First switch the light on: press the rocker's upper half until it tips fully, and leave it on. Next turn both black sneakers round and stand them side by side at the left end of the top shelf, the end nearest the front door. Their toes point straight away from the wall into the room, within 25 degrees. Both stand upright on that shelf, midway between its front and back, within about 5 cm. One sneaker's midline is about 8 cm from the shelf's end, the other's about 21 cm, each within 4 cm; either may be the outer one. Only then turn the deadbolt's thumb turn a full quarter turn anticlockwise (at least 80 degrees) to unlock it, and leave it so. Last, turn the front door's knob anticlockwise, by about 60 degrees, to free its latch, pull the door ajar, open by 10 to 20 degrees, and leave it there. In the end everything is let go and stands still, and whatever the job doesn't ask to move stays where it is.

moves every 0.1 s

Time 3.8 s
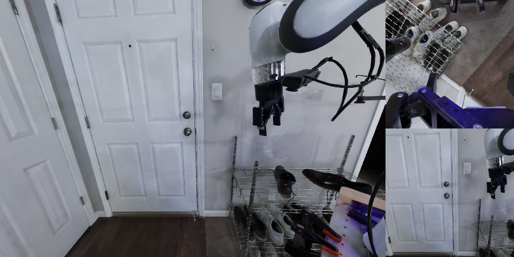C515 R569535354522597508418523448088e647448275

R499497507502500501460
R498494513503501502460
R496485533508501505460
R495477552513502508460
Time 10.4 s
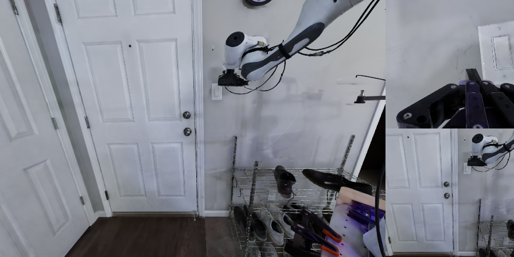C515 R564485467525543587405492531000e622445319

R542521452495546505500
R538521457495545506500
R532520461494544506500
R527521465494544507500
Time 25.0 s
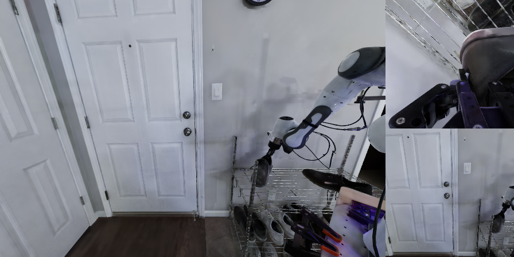C515 R640623460495596529429517432018e667484366

R431514532500453502490
R417517531501453503490
R410528526501459503490
R409538521500464503490e479561533
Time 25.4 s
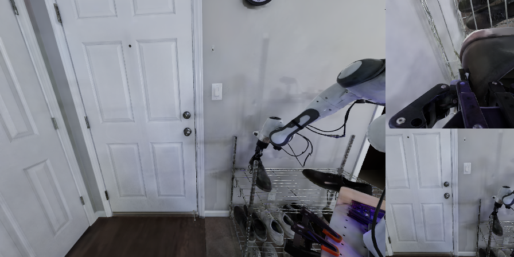C515 R617626467482595524467517407018e670496370

R431551515500475502490
R452559511500484501490
R475552508500492500490
R491543506500496499490
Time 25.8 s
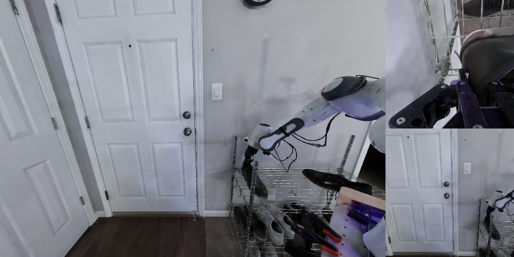C515 R603638469476595519483516403018e665509377

R498529506
R499519505
R497512504
R496509502
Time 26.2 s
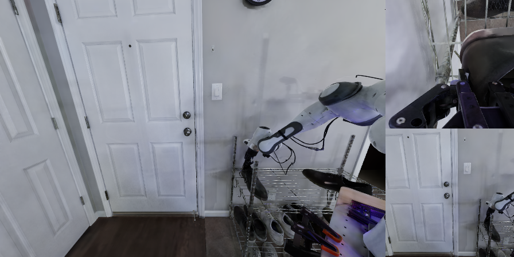C515 R604642470476595519483516403018e664514378

R495509501
R495509500
R495509499
R495508499
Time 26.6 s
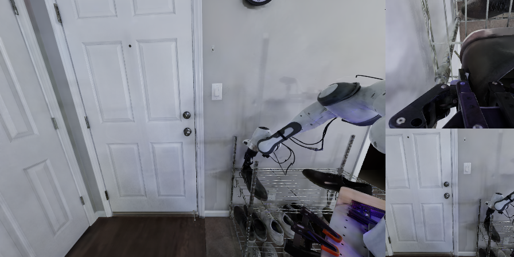C515 R603643470477595519485516402018e663514378

R497506500
R499503501
R499503500
R499503499
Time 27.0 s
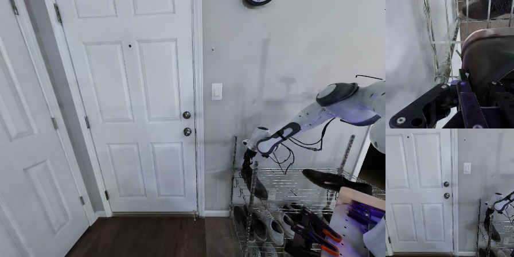C515 R602644471477595520486517402017e662514378

R499503499
R499503499
R499503498
R499503498
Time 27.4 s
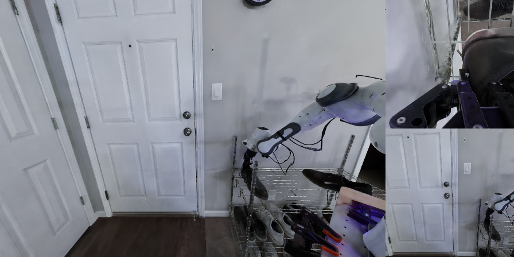C515 R602644471477595520486517403017e662514378

R499503498
R499503498
R499503498
R499503498499501500529
R499503498499501500529
R499503498499501500529
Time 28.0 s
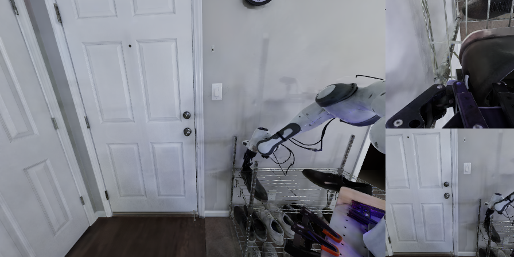C515 R602645470477595520485516402030e662515379

R501500500500500500521
R503496503500500500512
R504495503
R503495502
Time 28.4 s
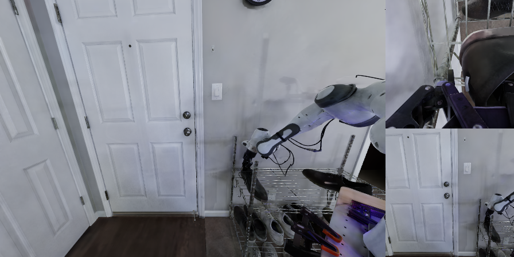C515 R602645471477595520484517403046e662515379

R502496499
R501497498
R500497497
R500497497
R500497497
R501498497
R502492496
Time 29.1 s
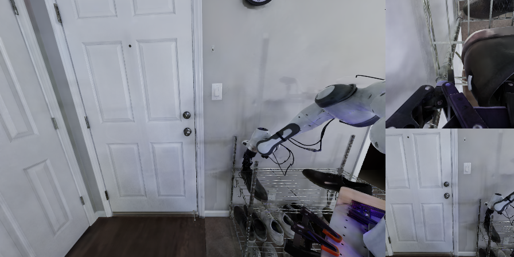C515 R602645472477595520484517403046e662515379

R504487494
R508470489
R512455485
R528445477499507499522
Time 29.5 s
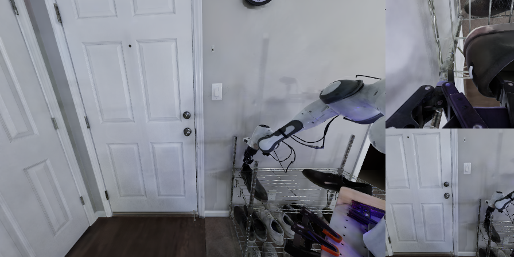C515 R604637472476595521483518403048e665510376

R542441469498515499522
R561454457497528499519
R572466449497537500510
R579479444498543501500
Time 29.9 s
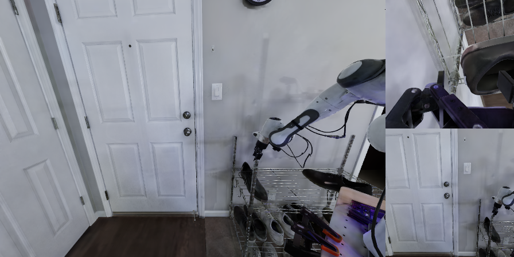C515 R621625463482595524459515410068e671493368

R582484443499546501500
R581485445500547501500e474440474
R579483447500547501500e468446478
R577482451501547500500
